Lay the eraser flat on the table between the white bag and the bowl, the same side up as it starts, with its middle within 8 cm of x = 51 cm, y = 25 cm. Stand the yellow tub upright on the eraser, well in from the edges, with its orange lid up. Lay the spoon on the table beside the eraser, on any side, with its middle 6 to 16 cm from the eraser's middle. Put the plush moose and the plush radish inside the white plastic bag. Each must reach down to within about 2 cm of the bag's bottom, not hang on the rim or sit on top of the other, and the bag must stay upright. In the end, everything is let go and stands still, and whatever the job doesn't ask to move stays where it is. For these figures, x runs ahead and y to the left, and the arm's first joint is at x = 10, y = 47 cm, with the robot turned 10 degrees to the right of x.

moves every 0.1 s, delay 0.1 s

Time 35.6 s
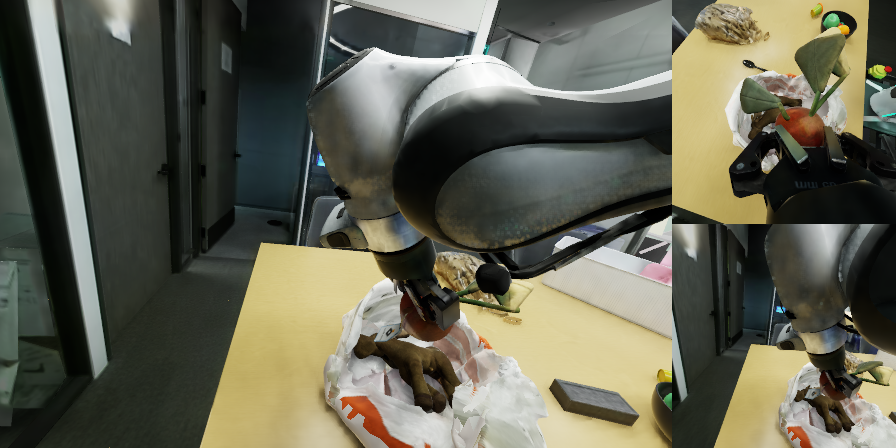C519 R547561336553581523542498409056e615473271

R494493502
R496497501
R498500500
hold
hold
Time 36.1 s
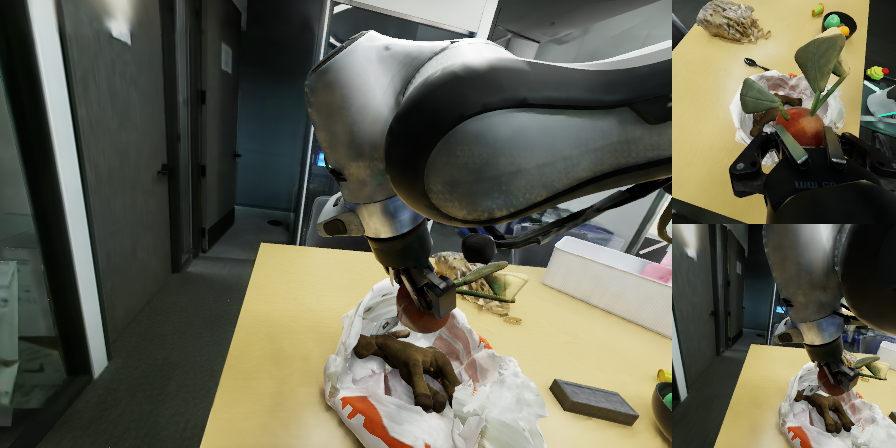C519 R546559336552583521542497410056e615474273

hold
hold
hold
hold
R502499500
R502499500
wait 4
R501511500501499500490
R502523502
R501536503503499500490
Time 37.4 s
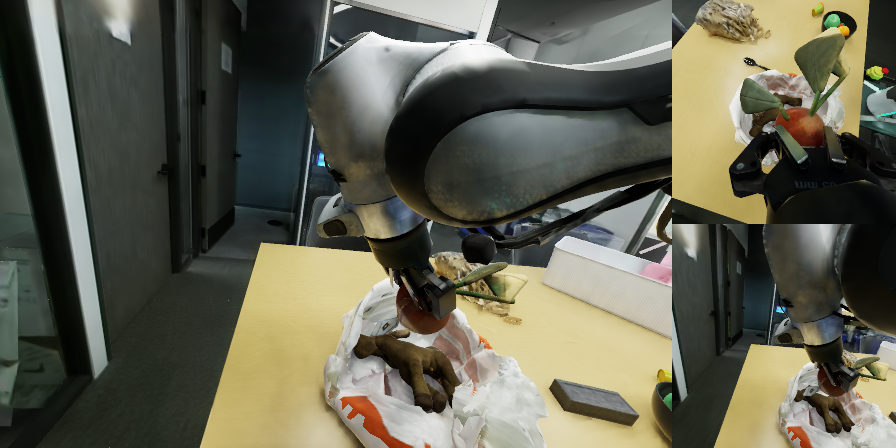C519 R546560336553582521543496410056e615474273

R499545507505499502490
R496550509508500504490
R495552510509500505490
R494547510510500506490
R494542509510499507490
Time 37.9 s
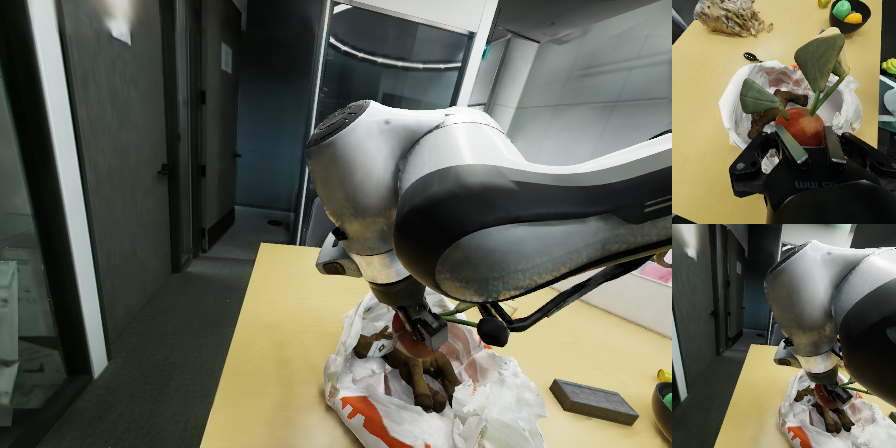C519 R547575338551582528543504410056e616475275

R493537509510499507490
R494534510511499508490
R494533511512500509490
R495533511513500509490
R496532511514500510490
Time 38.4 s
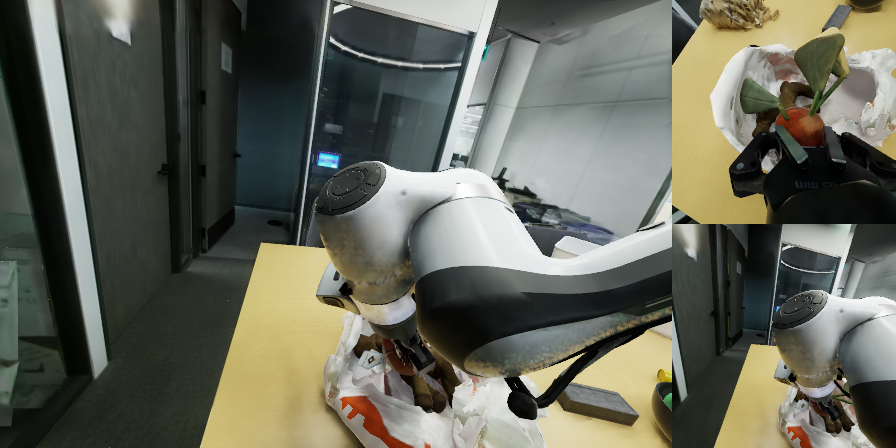C519 R546586342543581539543519412056e616475276

R496532511515499511490
R495527509513499510490
R496523507511499509490
R495515503508499506490
R495509501505499504490
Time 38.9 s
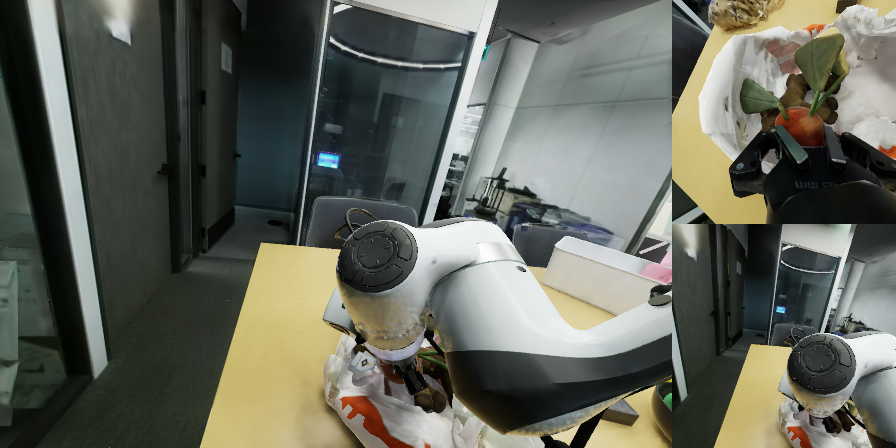C519 R546594345536579550541535416056e616475277

R494505499503499503530
R494504500502500503530
R495504500502500503530
R495504500501499503522
R496503500501499502513
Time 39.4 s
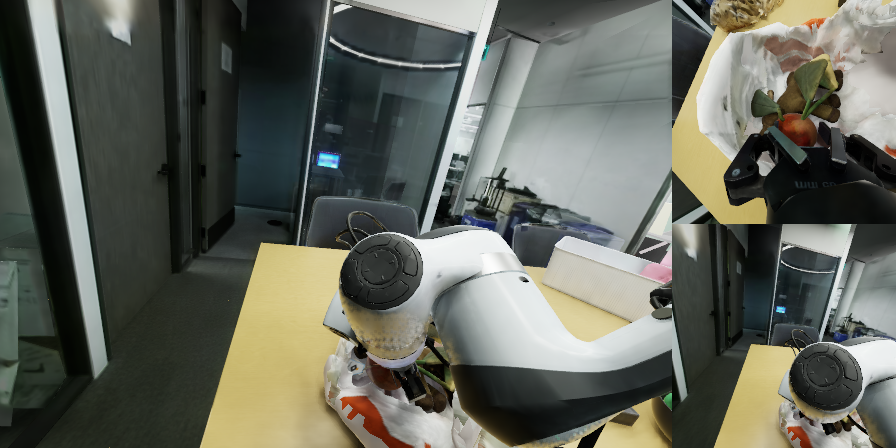C519 R545595346534578552540538417081e616475277

R498502499
hold
hold
hold
hold
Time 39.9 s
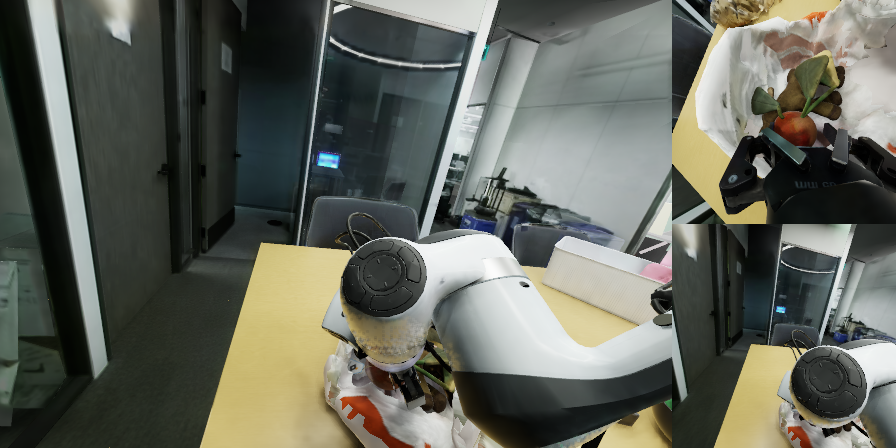C519 R545596345533578553540539417086e616475275

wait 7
R498487496
R495473492
R492447486
R490426480
R500416489499505503460
R513414499500510507460
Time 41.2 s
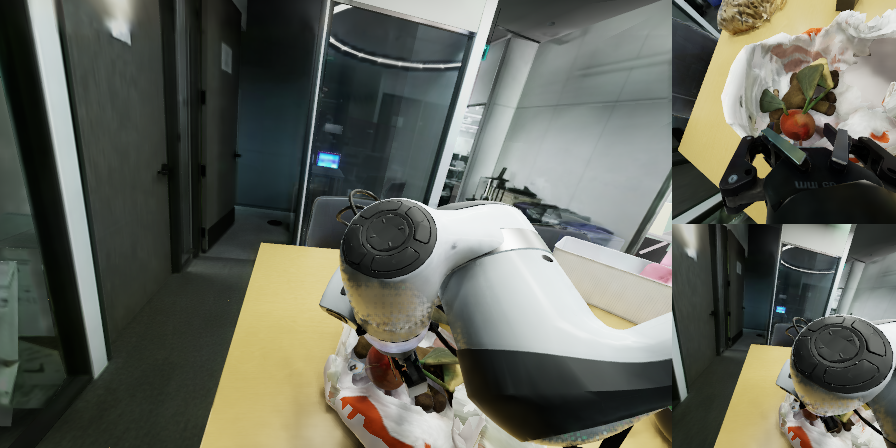C519 R541580342531579553537541417083e617470264

R532429518499519514460
R544445532499526521461
R553464543498532524471
R556479548497534526480
R557494550496536525489
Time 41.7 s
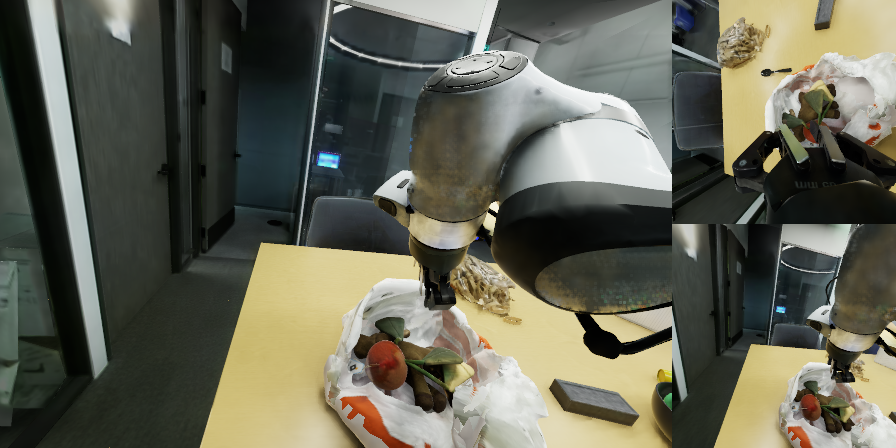C519 R554559352528585545501547411040e620465246

R555504551495538526500
R554513553494539525500
R551520556493539524500
R548529558492539523500
R544536560491540523500
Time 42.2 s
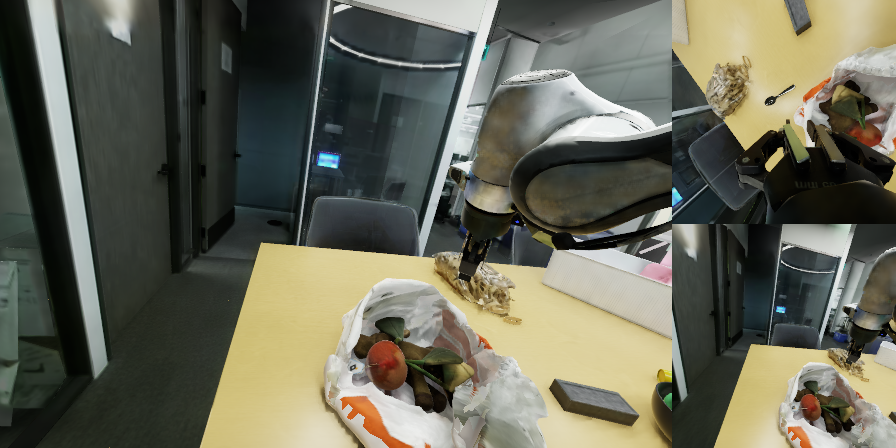C519 R583559375521593530443536427034e625466255

R537545556490541522500
R531552552489542522500
R521559542488542520500
R514564534487542518500
R504561523487538515500
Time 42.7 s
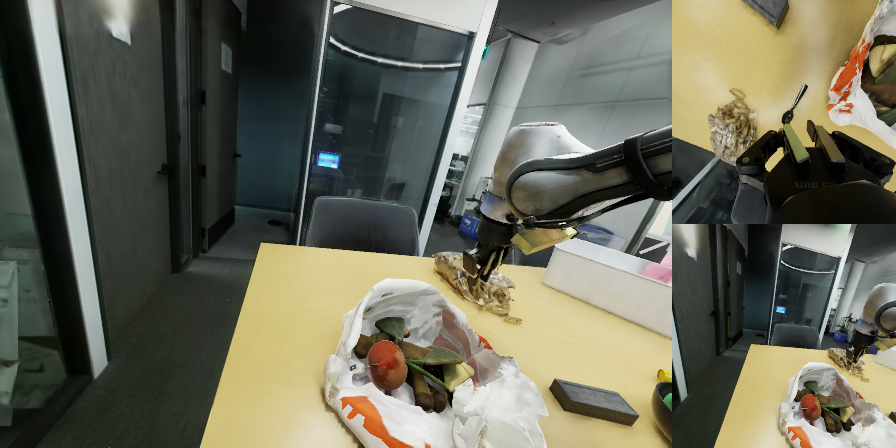C519 R600576392510599514407514466034e632473275

R497556515487533513500
R491542508489525510500
R489530504491518507500
R488517501493511505500
R489508500494506503500
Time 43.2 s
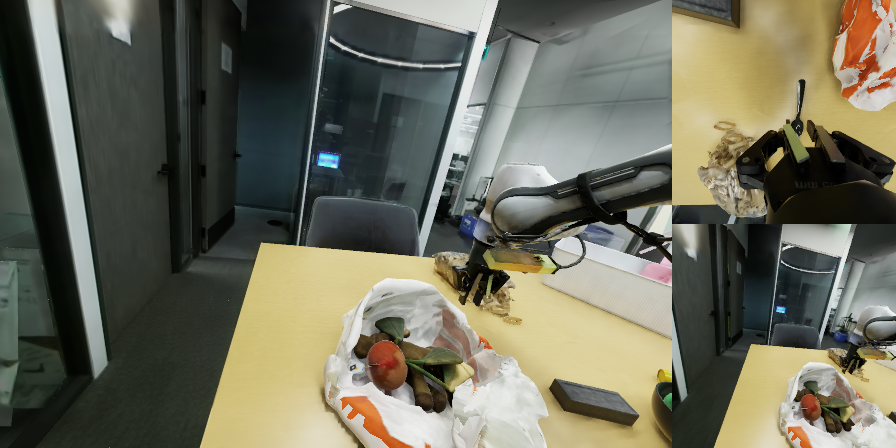C519 R601592396502600504400502496034e636481288

R490503499495503503500
R492502498495502502500
R493503497495501502500
R493504496495501502500
R494504498496500502500
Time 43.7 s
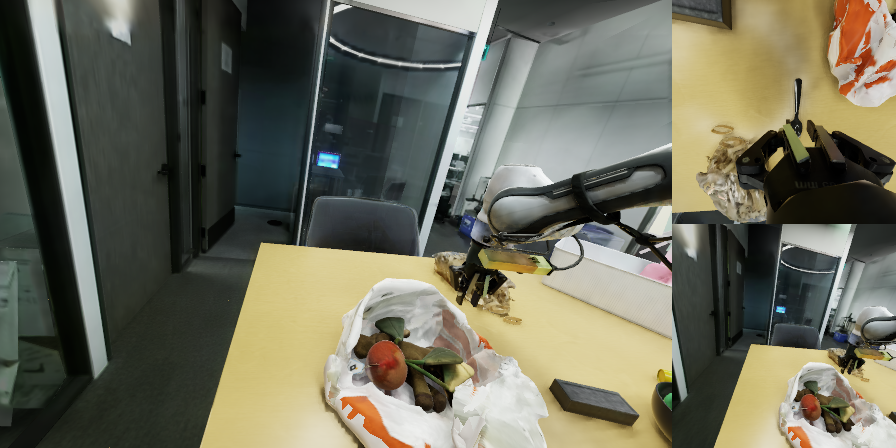C519 R600592396501600502400501498034e636482290

R496503499497500501500
R498502500
hold
hold
hold
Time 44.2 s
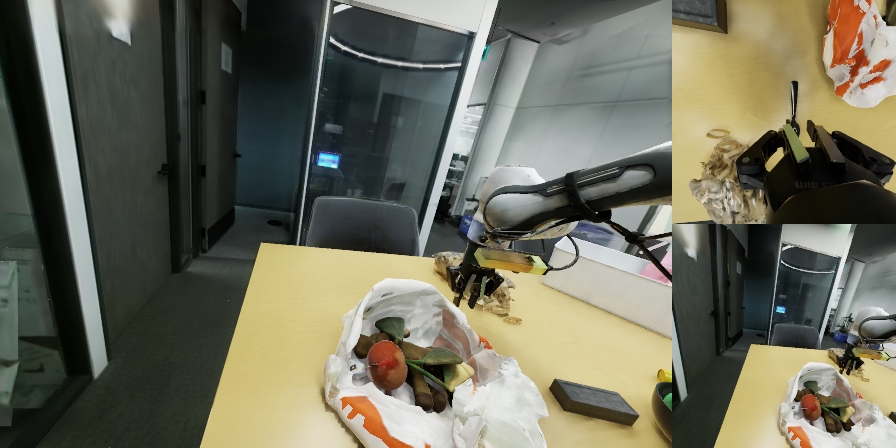C519 R599593396500600499400500499034e636483291

hold
hold
hold
hold
hold
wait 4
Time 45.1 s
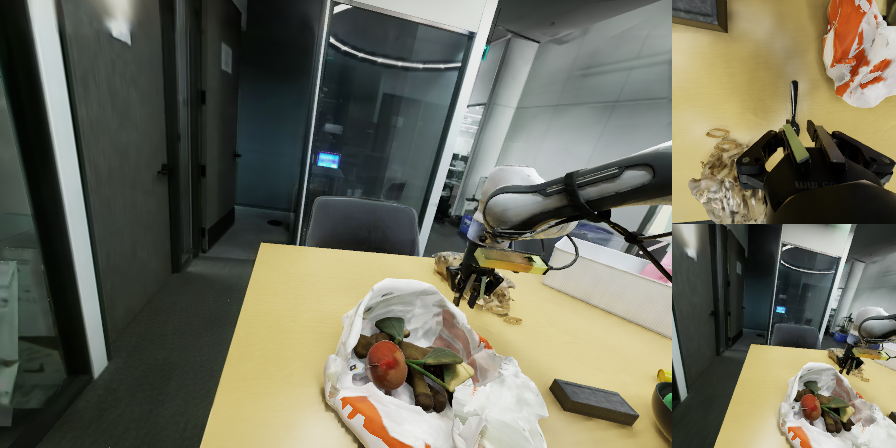C519 R599593396500600500400500498034e636483291

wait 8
R501512498
R501523499
R500534500
R498541504
R497540507
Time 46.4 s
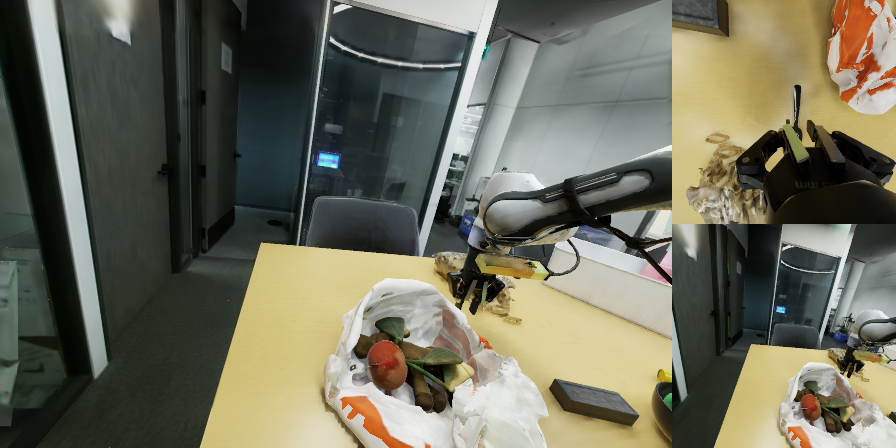C519 R600597394501600498400501498034e636484292

R497536509
R498527510
R498521510503500500500
R498516510503500500500
R498514510503500499500
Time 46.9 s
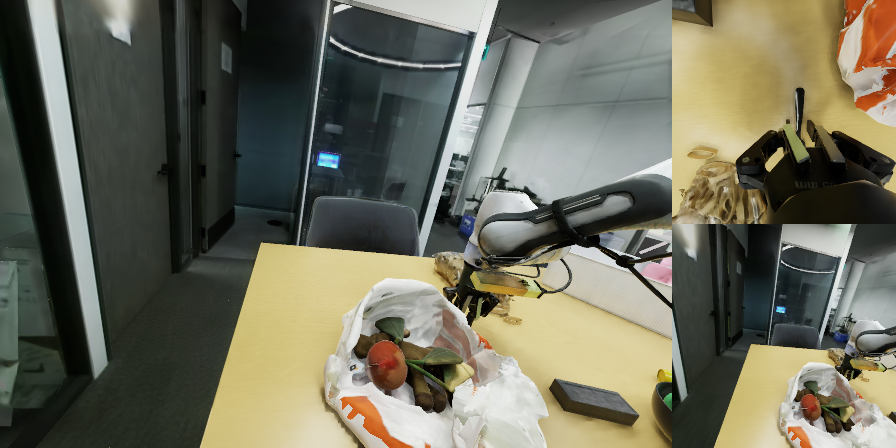C519 R600607393499600496400499498034e636487295

R498512510504500499500
R498510510504500499500
R498509510504500499466
R498508510503500499466
R498507510503500499469
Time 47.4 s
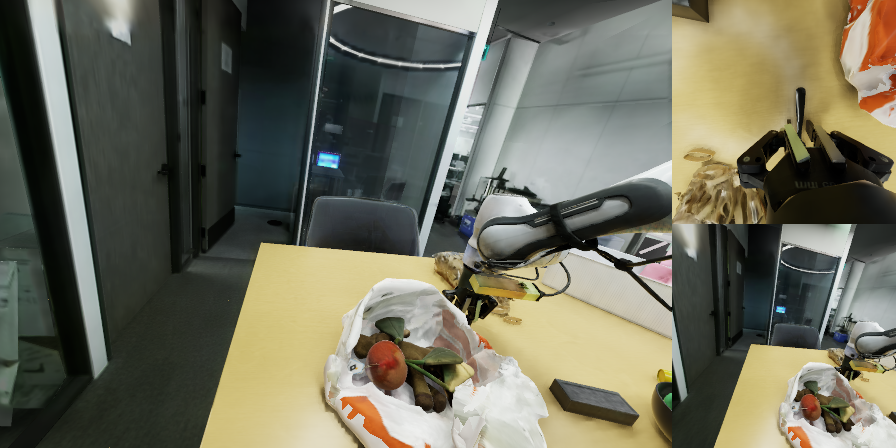C519 R600608394500600497400500498021e636487296

R498507510503500499479
R497507508503501500488
R497507507502501500488
R498507504501502500488
R498507502
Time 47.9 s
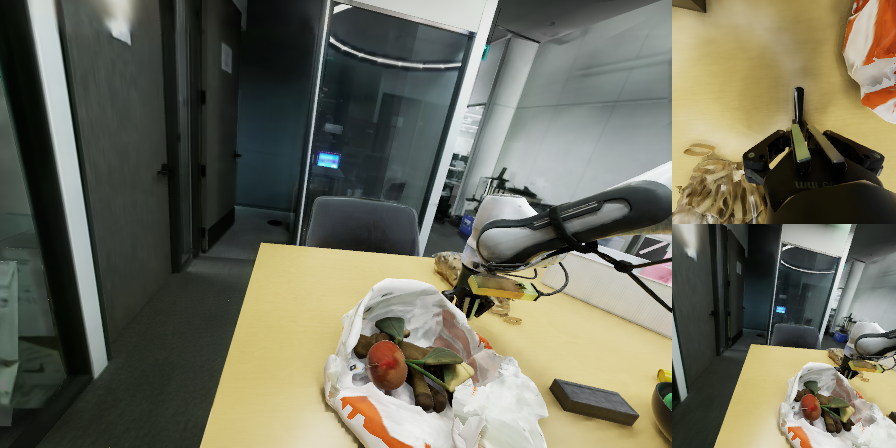C519 R600609395501600500400501497012e636488296

R498507502
R498507502
R498507502
R499492501
R499478501
R511459496499495501490
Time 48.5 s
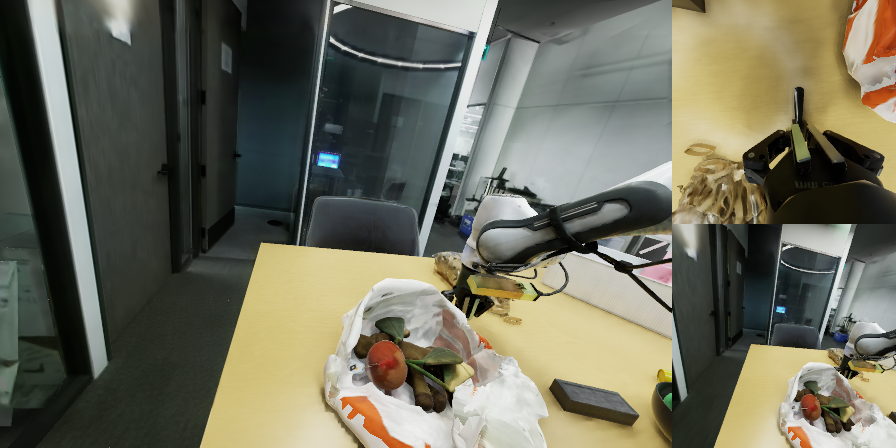C519 R600608396501600500400501498012e636487295

R524442490499489501490
R547445476498476501490
R566456464497466501490
R579473453496459500490
R584485447496457500490
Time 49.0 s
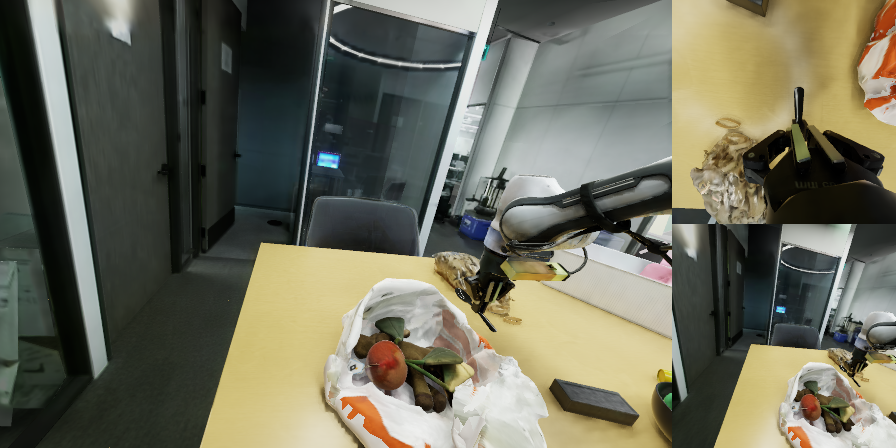C519 R613595396501600503403502475012e639481288

R582491446497457501490
R578493448498458502490
R566503454499460502490
R555513460500463502490
R530526471500474502490
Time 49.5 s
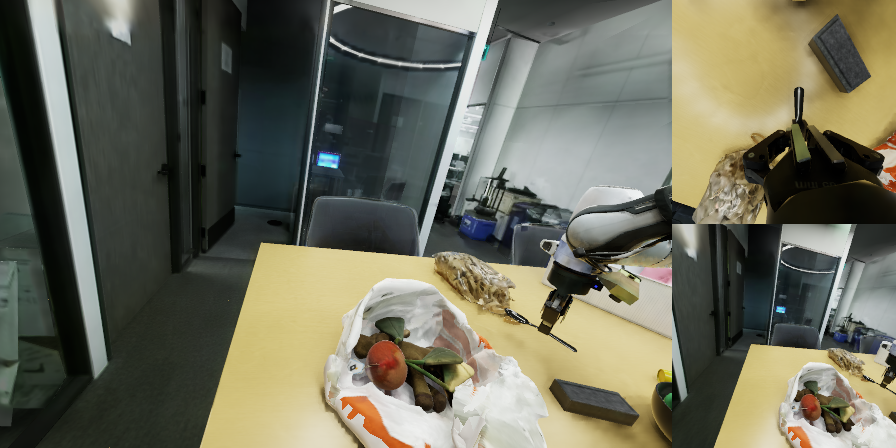C519 R647595382502600499428501431012e646475277

R511535480500485502490
R499530488500492502490
R496524494500495501490
R499516497501496501490
R501511499501497500490
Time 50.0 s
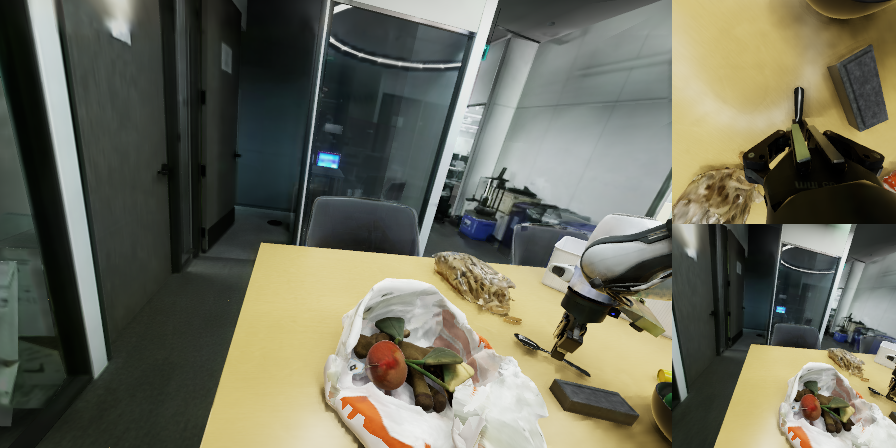C519 R652607377500600499439500420012e649475278

R502505499
R501501498
R501501498500498500521
R501501497500498500521
R501501497500498500520
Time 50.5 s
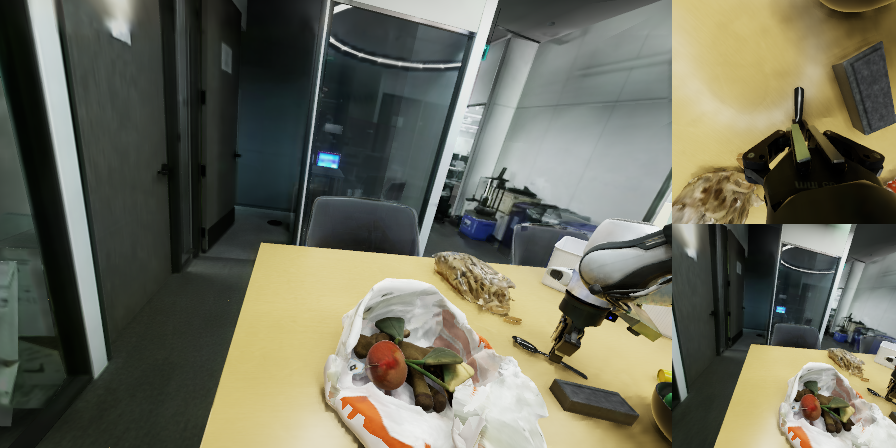C519 R652609377500600500440500420022e650476279

R501500498500498500511
R501499498
R501498499
R501498499
R500498499
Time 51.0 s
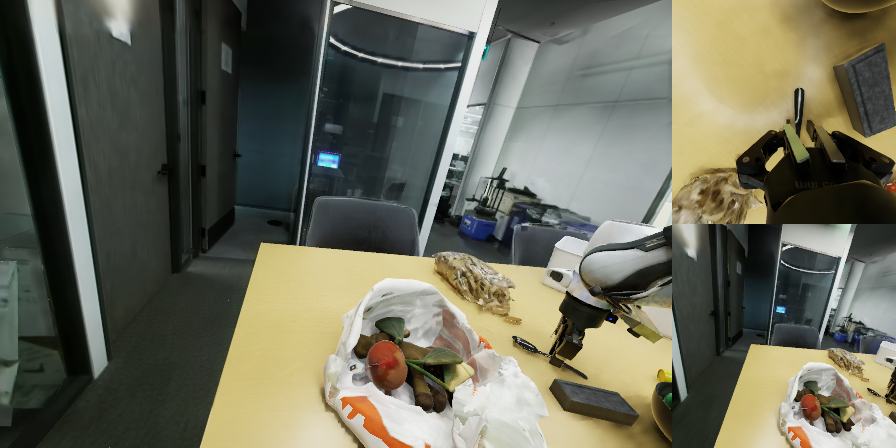C519 R652609377500600500441500419033e650476279

R500498499
R500498499
R500498499
R500498499
R500498499
R500498499
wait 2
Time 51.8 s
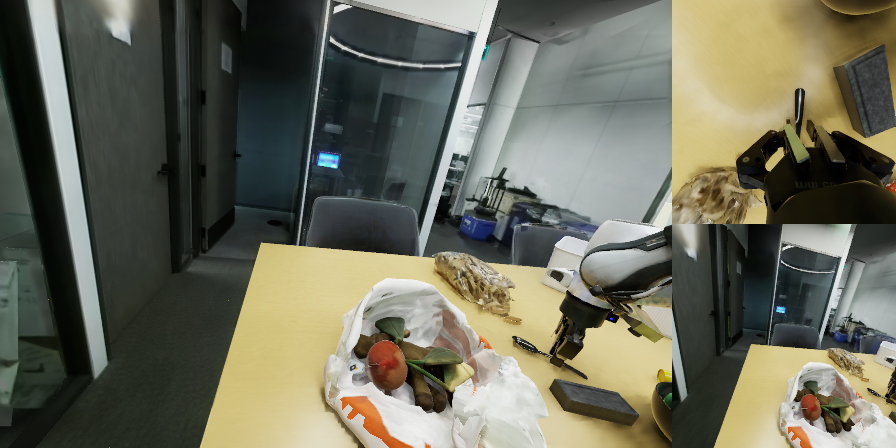C519 R652609377501600500442500419033e650476279

hold
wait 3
R500485500
R500470499
R516451496501500503539
R532437492502499505539
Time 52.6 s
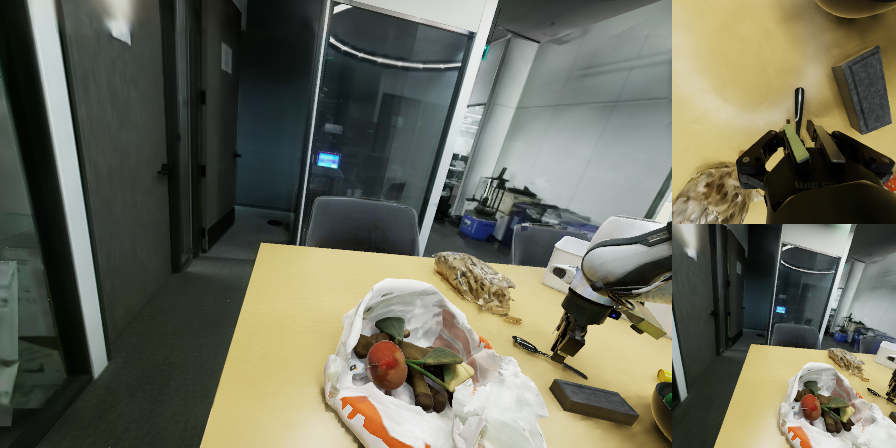C519 R653604377499600502441501419036e649474275

R557443487505498509536
R575455483507497512527
R585474481508496515518
R588488480508496516509
R586499483508496517500
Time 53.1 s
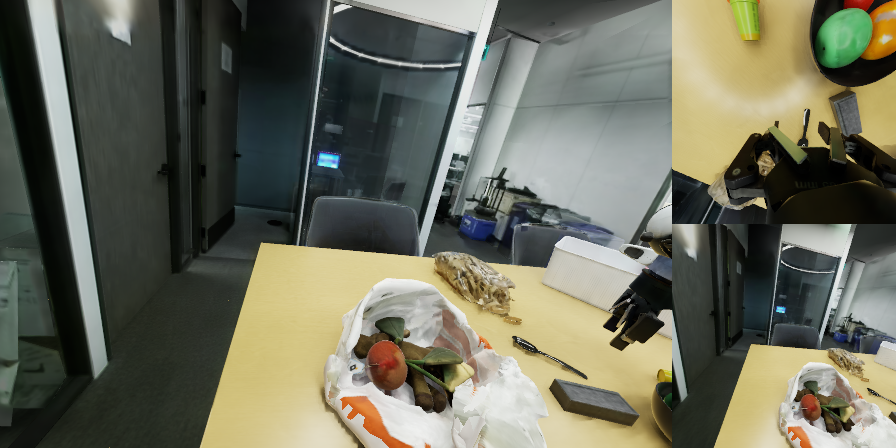C519 R681587372486598512443502418073e650470266

R584504488509495517500
R582509493509495516500
R582513497508495516500
R573515500507496514500
R565515503506496513500
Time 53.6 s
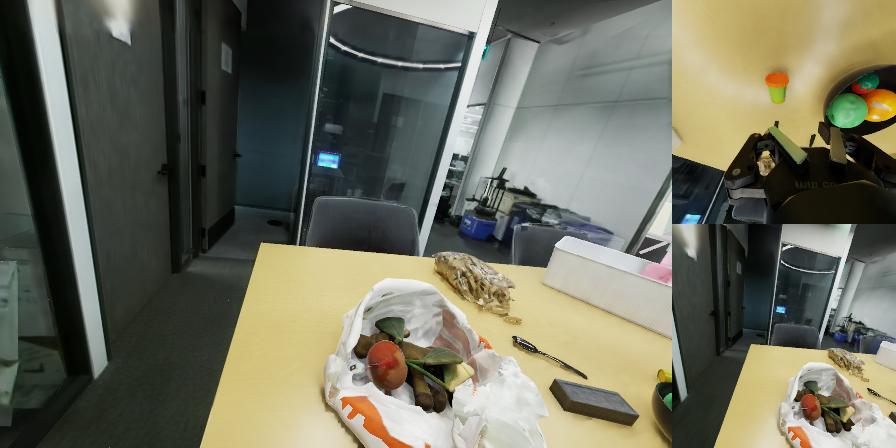C519 R713588364470593521445502416072e663474266

R546513506505497511500
R532510509504497509500
R517506510503497507500
R507503510502498506500
R502501508501498505500
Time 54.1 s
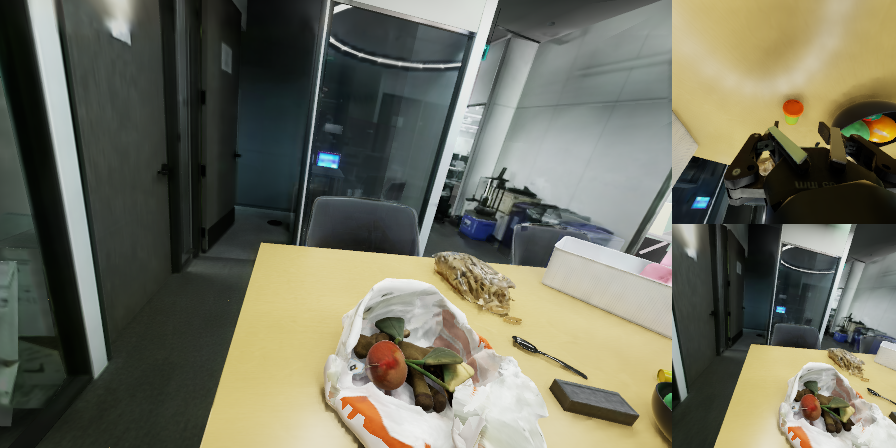C519 R726591364464590525446502416072e674481269

R501500506500499504500
R500500505500499504500
R500501504500499503500
R501502504500499503500
R501503503
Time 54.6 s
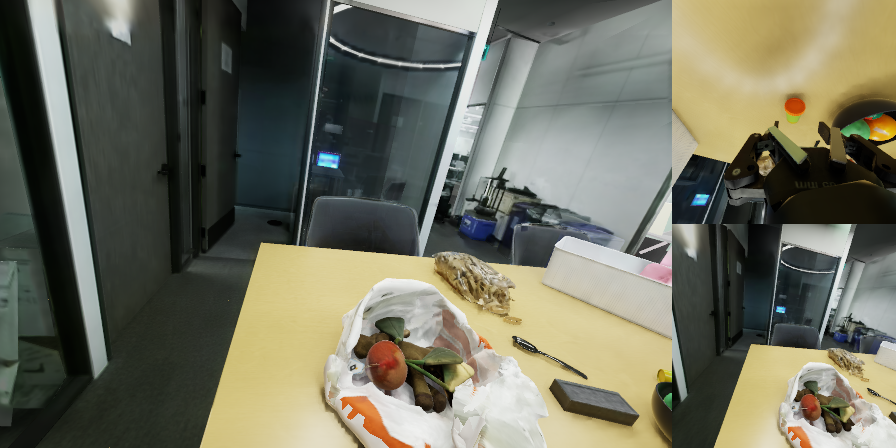C519 R726590365462589525447501415072e675482269

R501502502
hold
hold
R499498499
R499498499
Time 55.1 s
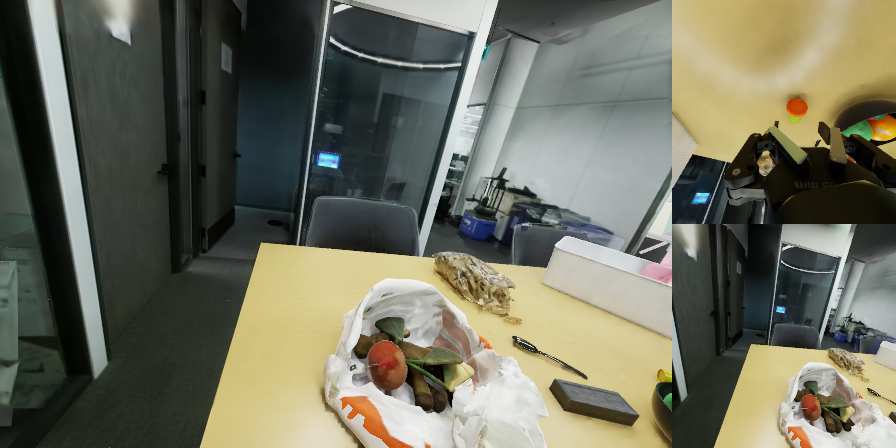C519 R726591366460588525448500415072e677484270

R499499498
R499499498
R499499498
R499499498
R499499498
R499499498
R499499498
R499499498
R499500498
R499500498
R499501498
R499501498
R499501498
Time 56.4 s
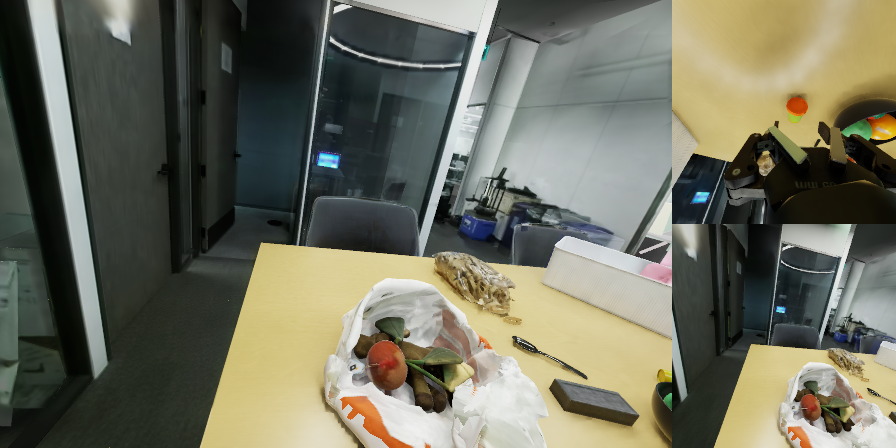C519 R726591366460588525448500415072e677483270

hold
hold
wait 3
R496512503
R490522506
R485533510
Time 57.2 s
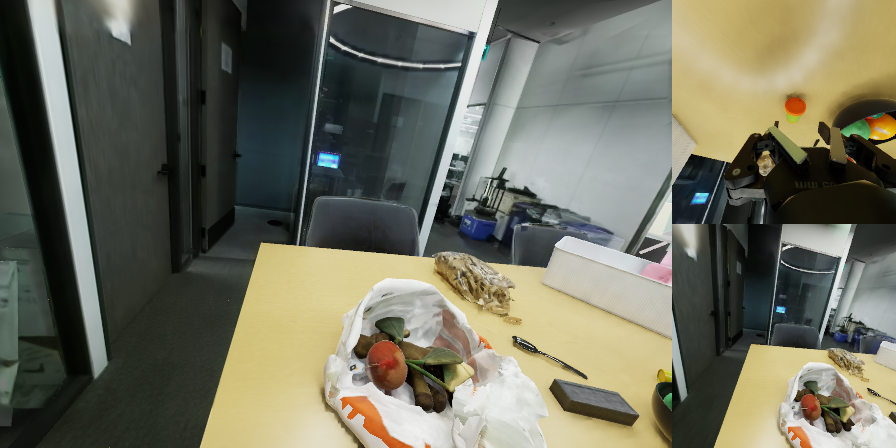C519 R725592365459588524448499415072e677483270

R483541515
R485540517
R488536517
R493528515
R496521514
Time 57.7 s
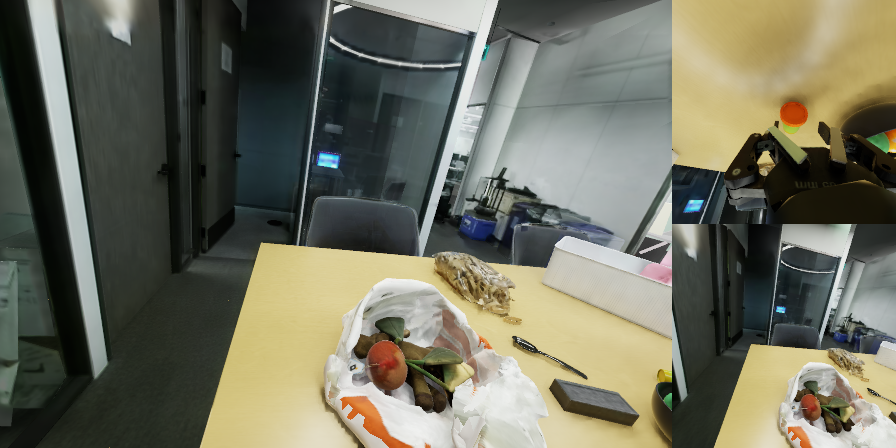C519 R718604367459589522448498414072e677485273

R500514512
R501509511
R502506510503501499460
R502505510503501499460
R502505510502501499460
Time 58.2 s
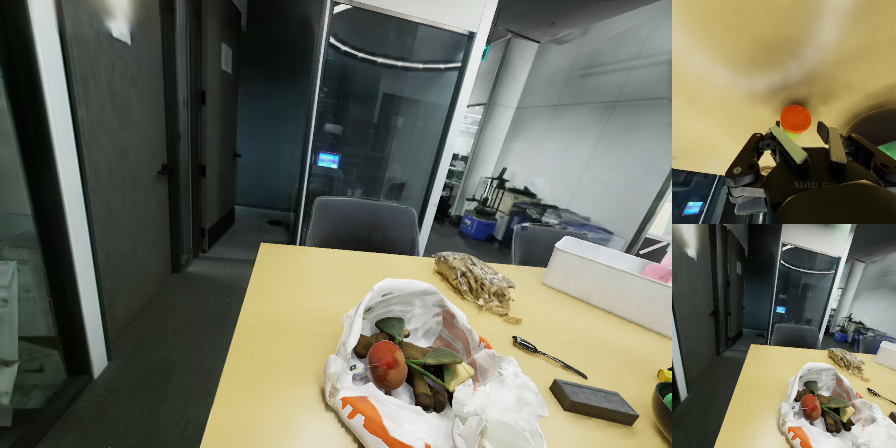C519 R718606367460589523448498415059e678486274

R501505510502501500460
R500505509502501500460
R501505507502500500460
R501505504501500500461
R501505503501500500462
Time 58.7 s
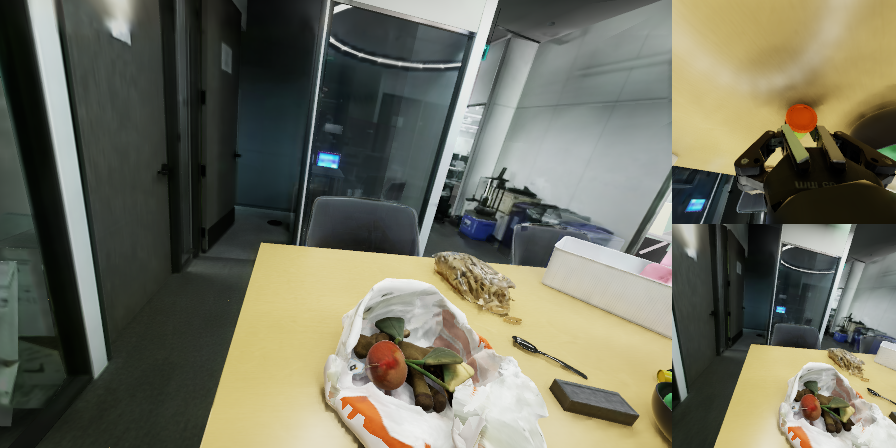C519 R717606369460589525448500415039e678486274

R501505502500500500462
R501505502
R501505502
R501505502
R501505502
R501490502
R500476502
R486463504498498493490
R471450505497497485490
R447453506493494473490
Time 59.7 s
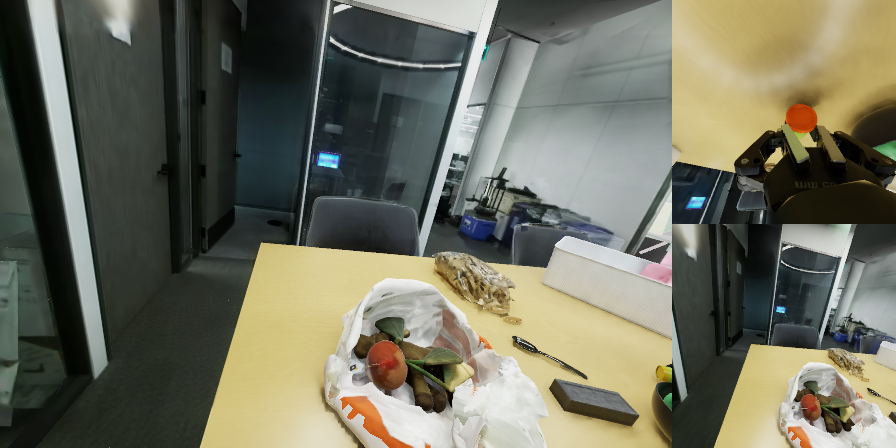C519 R716602373463589525449504414039e673484274

R428462503490493463490
R416473496487493458490
R414479489487493456490
R422482477487493456490
R434483468488493456490
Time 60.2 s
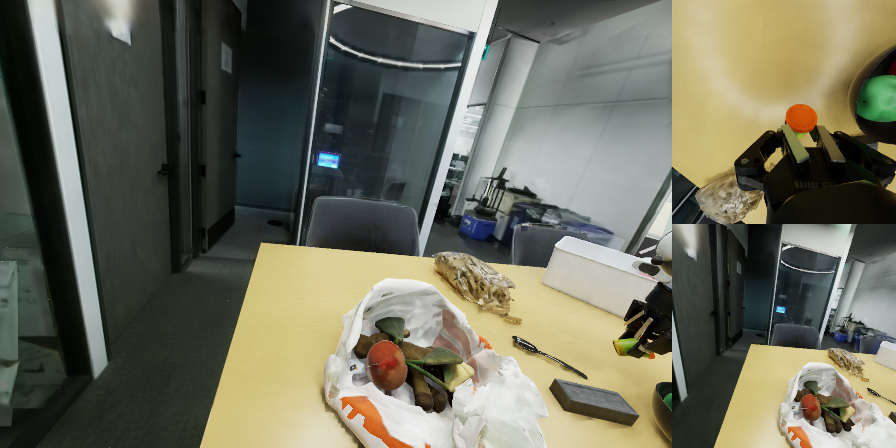C519 R685594377508599510467512406039e651473271

R444481458488494456490
R450480450487495456490
R453477442487496458490
R453475439488497460490
R464478445489497462490
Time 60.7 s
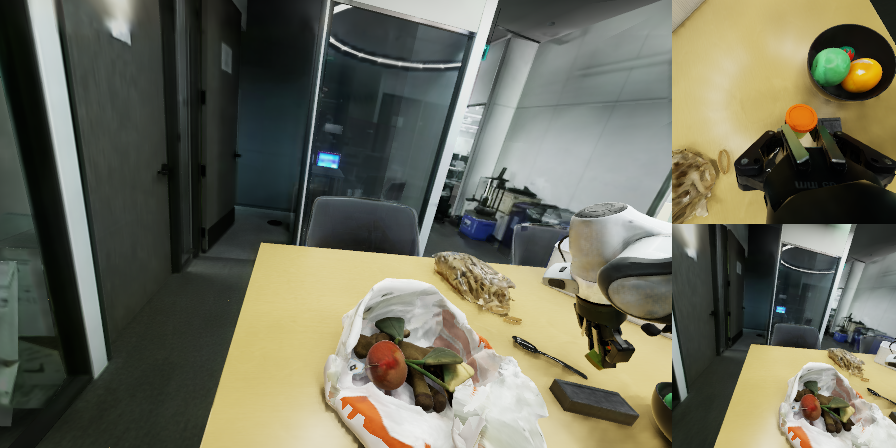C519 R658593360554584496486505401039e637469267

R474482454489498462490
R492492472494499471490
R503503488498501480490
R512508499501502488490
R516507504503503491490
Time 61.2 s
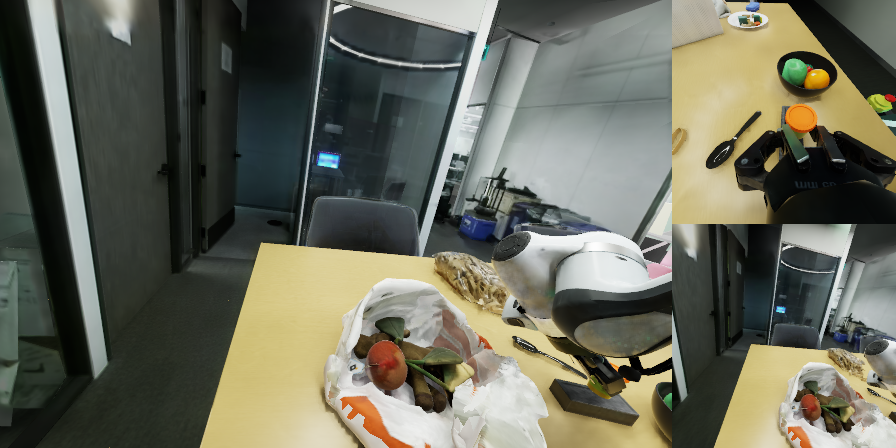C519 R647595346576565491492495400039e631470269

R515503507504503492490
R514499508505503493490
R513495508505503493490
R513494507505503494490
R513494507504502494490
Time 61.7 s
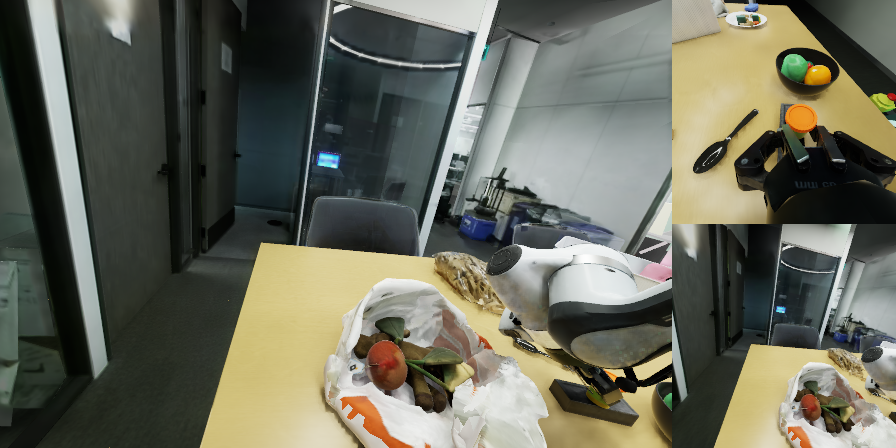C519 R648598346577563490491495400039e632472273

R512494507504502494490
R512494507504502494490
R512494507504502494490
R510495506504502495490
R507495504503502497490
R504495502
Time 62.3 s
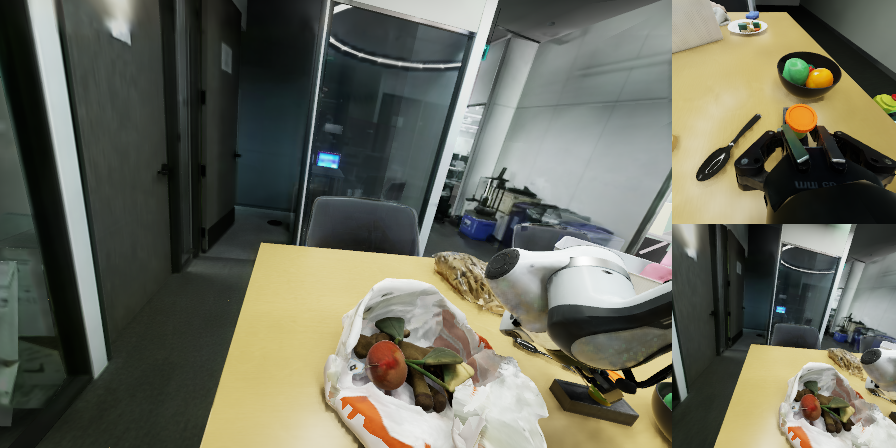C519 R651597348579561491490499401039e632472275

R501495501
R500496500
R500497499
R500498499
R500498499
R500498499
R500498499
R500498499
R500498499
R500498498
R499499498
